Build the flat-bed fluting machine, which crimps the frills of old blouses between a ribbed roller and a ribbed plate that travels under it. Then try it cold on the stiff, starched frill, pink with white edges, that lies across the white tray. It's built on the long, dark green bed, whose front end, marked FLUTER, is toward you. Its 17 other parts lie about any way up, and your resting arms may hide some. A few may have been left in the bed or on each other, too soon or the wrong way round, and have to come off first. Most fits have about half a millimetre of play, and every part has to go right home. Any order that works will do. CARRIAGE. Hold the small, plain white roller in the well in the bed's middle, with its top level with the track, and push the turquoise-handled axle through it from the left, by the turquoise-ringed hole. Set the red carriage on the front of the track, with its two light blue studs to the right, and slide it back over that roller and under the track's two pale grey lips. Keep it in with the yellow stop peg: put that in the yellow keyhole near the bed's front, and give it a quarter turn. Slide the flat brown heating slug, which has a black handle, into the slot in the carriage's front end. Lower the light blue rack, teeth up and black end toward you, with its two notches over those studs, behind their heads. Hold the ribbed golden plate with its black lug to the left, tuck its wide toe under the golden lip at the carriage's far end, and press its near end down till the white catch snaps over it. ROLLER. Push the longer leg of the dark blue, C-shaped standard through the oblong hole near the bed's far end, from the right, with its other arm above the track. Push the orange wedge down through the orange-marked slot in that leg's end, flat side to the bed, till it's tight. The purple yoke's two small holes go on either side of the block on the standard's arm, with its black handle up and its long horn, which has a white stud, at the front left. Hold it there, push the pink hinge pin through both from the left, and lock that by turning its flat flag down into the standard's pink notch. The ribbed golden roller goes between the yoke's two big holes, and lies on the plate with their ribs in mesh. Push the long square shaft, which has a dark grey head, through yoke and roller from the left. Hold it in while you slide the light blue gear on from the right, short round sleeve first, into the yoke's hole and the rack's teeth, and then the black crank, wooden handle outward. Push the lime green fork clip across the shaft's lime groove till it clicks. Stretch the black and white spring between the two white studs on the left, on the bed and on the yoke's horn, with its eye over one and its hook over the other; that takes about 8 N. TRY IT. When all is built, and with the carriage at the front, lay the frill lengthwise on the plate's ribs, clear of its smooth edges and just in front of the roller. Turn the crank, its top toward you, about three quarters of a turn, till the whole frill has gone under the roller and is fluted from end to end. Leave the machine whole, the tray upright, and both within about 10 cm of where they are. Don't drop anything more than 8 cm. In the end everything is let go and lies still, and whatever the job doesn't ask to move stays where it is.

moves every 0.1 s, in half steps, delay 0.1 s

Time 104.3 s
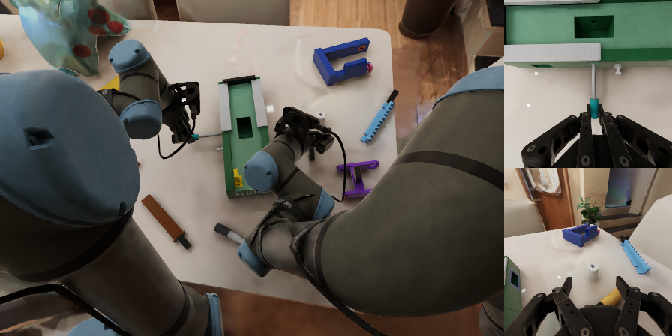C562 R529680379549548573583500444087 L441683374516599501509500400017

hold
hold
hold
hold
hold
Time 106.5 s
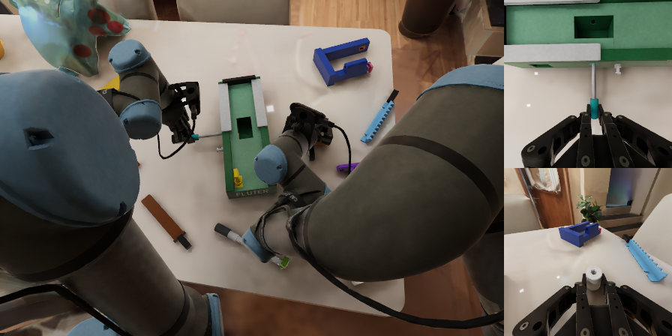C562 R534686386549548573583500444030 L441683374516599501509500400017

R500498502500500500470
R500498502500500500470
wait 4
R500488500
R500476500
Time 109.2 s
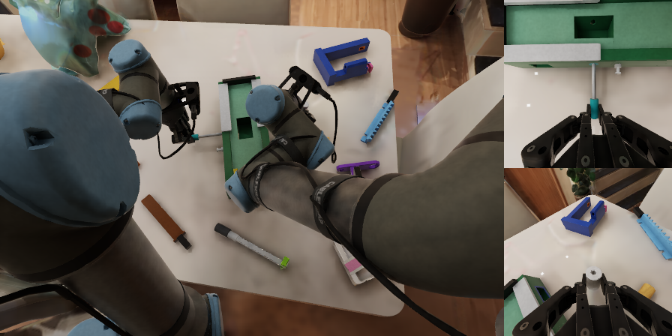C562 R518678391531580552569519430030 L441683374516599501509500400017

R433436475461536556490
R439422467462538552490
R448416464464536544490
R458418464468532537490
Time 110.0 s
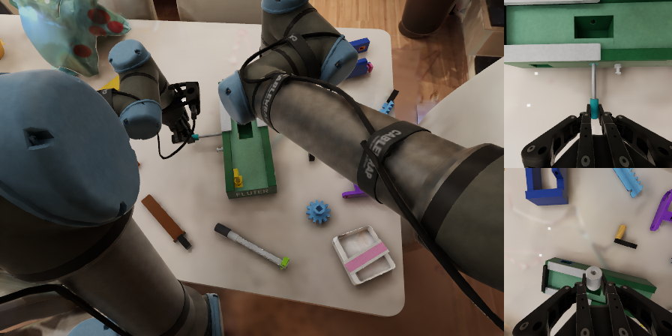C562 R501657381496599512529512405030 L441683374516599501509500400017

hold
hold
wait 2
R486510499498502506490
R450538496491510520490
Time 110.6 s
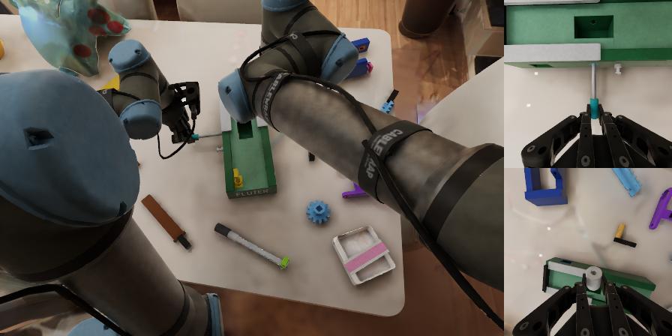C562 R500656381495599512528513405030 L441683374516599501509500400017

R408570490480520537490
R387588483474528545490
R393578479472526543490
R425554483479518529490
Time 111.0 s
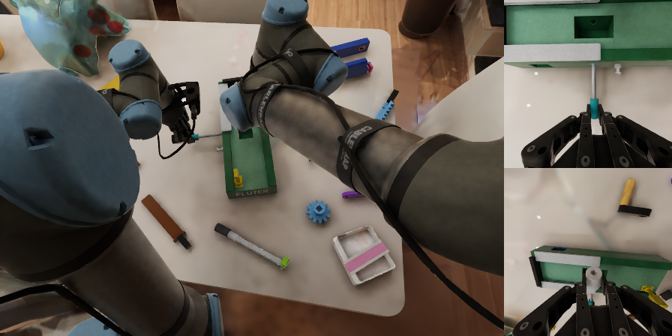C562 R485667379475597503514506401030 L441683374516599501509500400017

R462530490487508515490
R490510500
hold
R500504500
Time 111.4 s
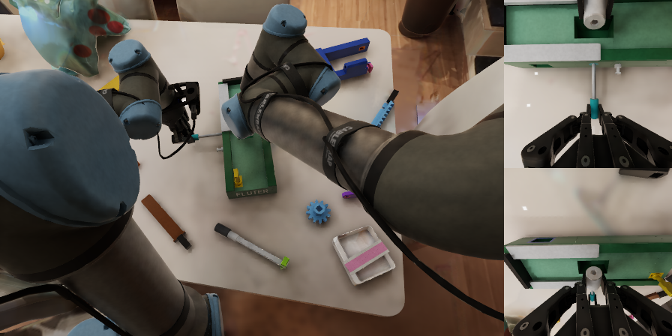C562 R478671377465594497508500400030 L441683374516599501509500400017

R500504500
hold
hold
hold
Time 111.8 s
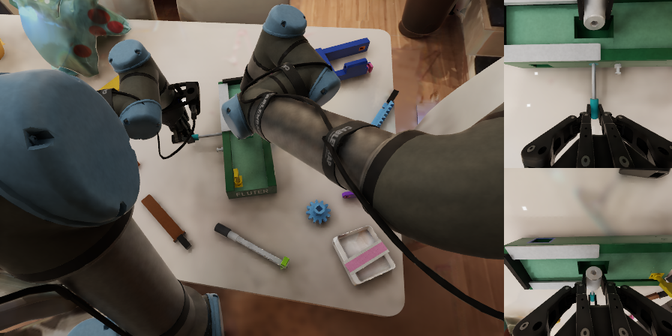C562 R478672377465594497508500400030 L441683374516599501509500400017

hold
R500508500
R500514498
R498522498
R498522496
R498516498
R498510498
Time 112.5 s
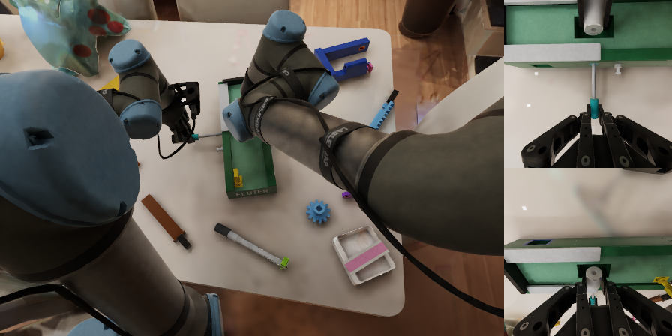C562 R478675377465594497508500400030 L441683374516599501509500400017

R498506498
R496506498500498502490
R496502498
R498504498500498506490
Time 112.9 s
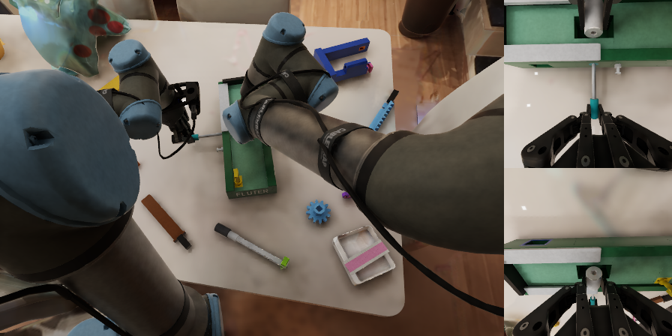C562 R477676377465594497508500400030 L441683374516599501509500400017

R500502498500500506490
R500504498500500508490
R500504498498500508490
R500506498498500508490
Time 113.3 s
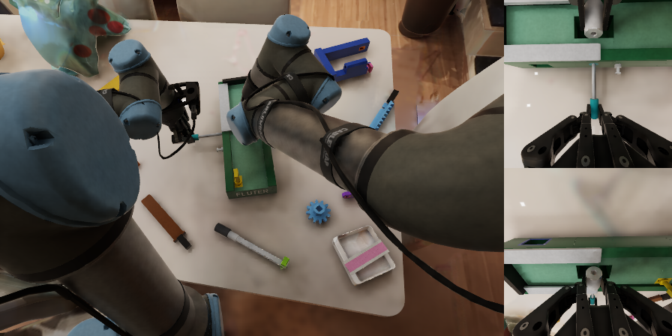C562 R477676377461592497509501400030 L441683374516599501509500400017

R500508498498500510490
R502510498500500510490
R500512498499498512490
R500512498500498508490
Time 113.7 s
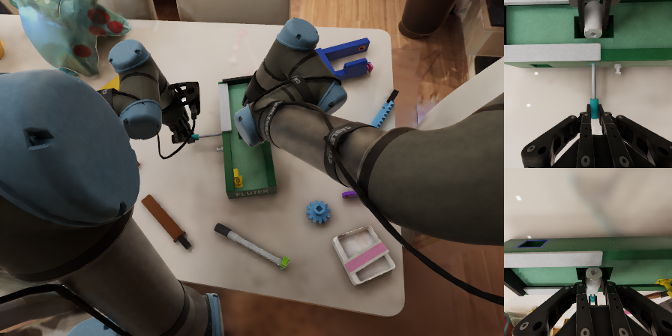C562 R477677377456590496508500400030 L441683374516599501509500400017

R500512498
R500510496
R500510496
R500510498
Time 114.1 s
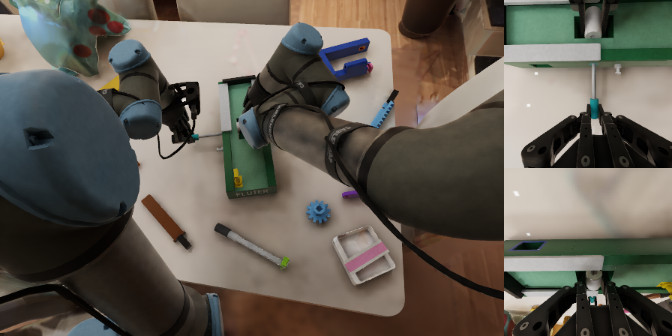C562 R477679377453588496509500400030 L441683374516599501509500400017

R500510498
R500510498
R500506498
R500508498
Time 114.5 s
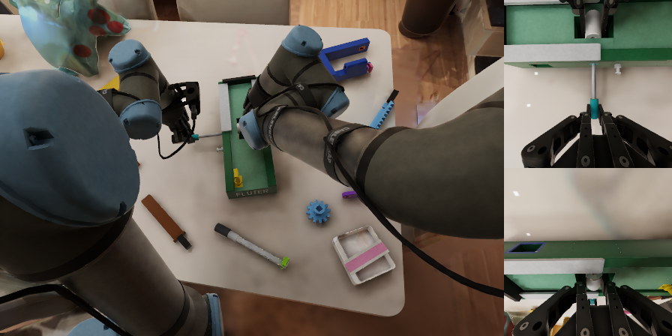C562 R477680377453588496509500400030 L441683374516599501509500400017

R500506498
R500508498
R500508498
R502508498
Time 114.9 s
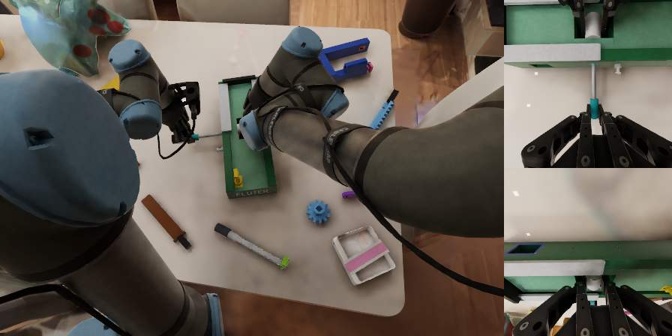C562 R477681377453588496509500400030 L441683374516599501509500400017

R502508498
R500508498
R500508498
R500508498
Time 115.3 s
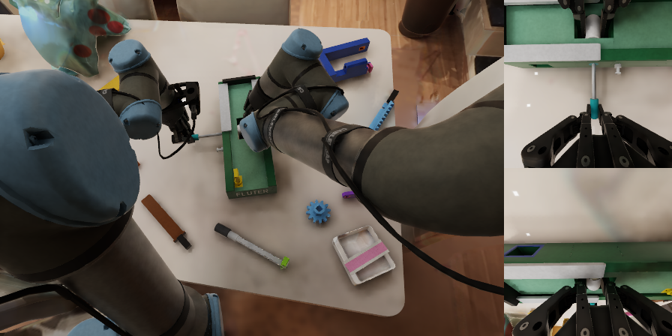C562 R477682377453588496509500400030 L441683374516599501509500400017

R500504498
R500504498
hold
hold
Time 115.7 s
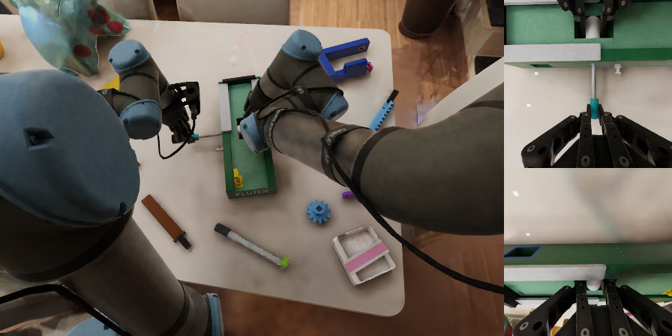C562 R477683377453588496509500400030 L441683374516599501509500400017

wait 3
L504500500
L510500502
L514500503
L516500503
L514500503
L514500503
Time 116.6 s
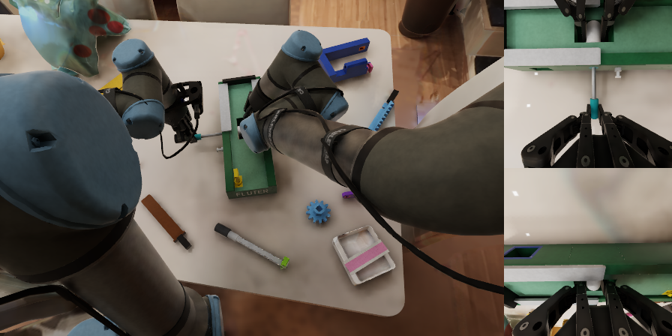C562 R477683377453588496509500400030 L443683375516599501509500400017

L516502503
L520502503
L524500503
L530500503
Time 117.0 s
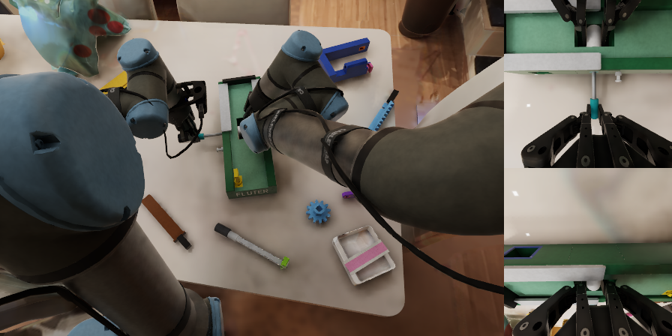C562 R477683377453588496509500400030 L446683375515599501509500400017

L520500503
L518502503
L518500503
L520500503
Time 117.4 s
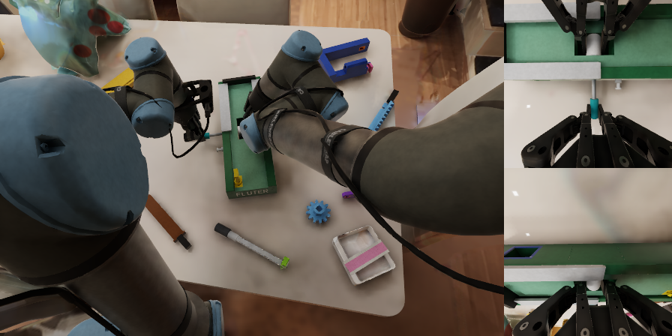C562 R477683377453588496509500400030 L449683375515599501509500400017

L522500503
L520500503
L522500503
L520500503
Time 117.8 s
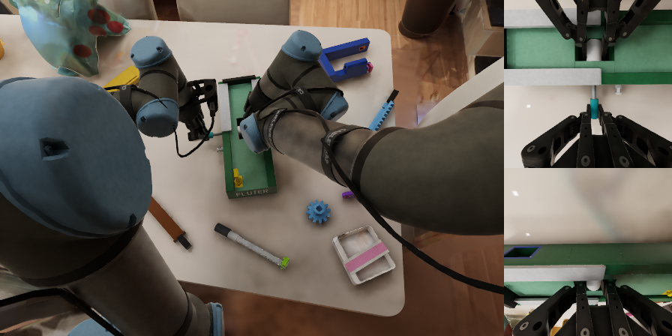C562 R477683377453588496509500400030 L452683376515599501509500400017

L518502501
L516502501
L516502501
L516500501
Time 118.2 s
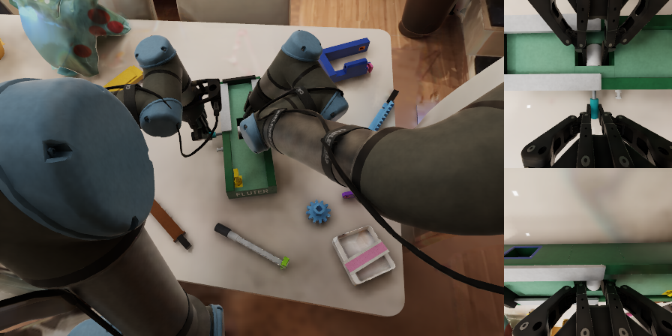C562 R477683377453588496509500400030 L453683376515599501509500400017

L514500501
L514500501
L510502502
L512500503
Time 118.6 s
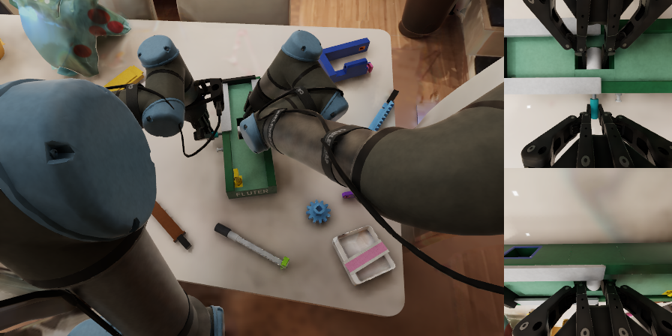C562 R477683377453588496509500400030 L455683376515599501509500400017

L510500500
L510500500
L510500500
L510502500
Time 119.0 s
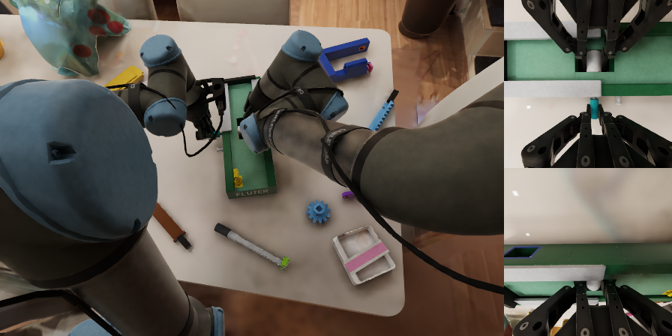C562 R477683377453588496509500400030 L456683376515599501509500400017

L510502500
L510500500
L510500500
L510500500
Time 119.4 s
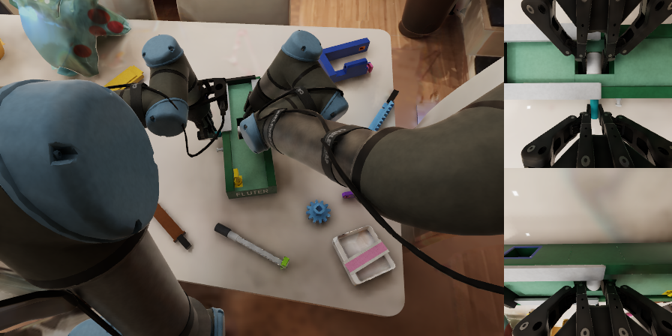C562 R477683377453588496509500400030 L457683376515599501509500400017

L510500500
L508500500
L506500500
L504502500
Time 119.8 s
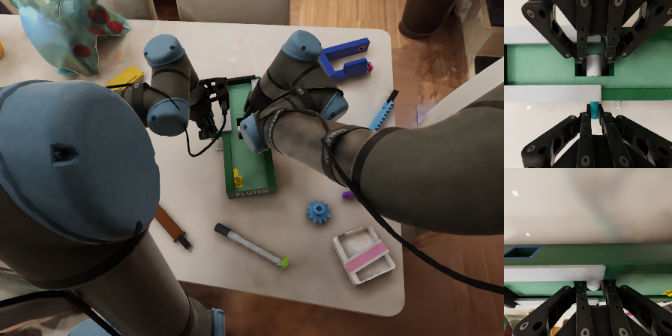C562 R477683377453588496509500400030 L458683376515599501509500400017

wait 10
R500500500500500500514 L502500500500500500519
R500500500500500500509 L502500500500500500519
R500500500500500500509 L502500500500500500519
L502500502500500500512
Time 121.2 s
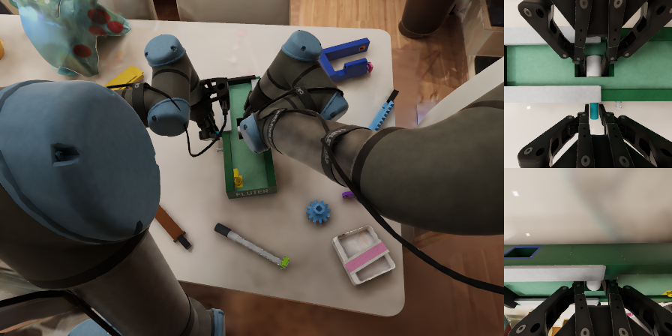C562 R478683377453588496509500400038 L458683376515599501509500400030

R504488500 L500488502
R508476500 L496478500
R510470500 L494472498
R510464502 L494470500
